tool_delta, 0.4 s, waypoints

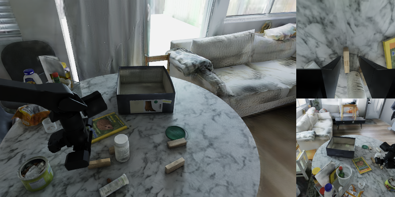R -193 508 406, 10 99 4, -17 -2 99, 35. Camera 565, 1 56 83, 100 -2 0

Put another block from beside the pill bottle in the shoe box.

R506494501502502494501
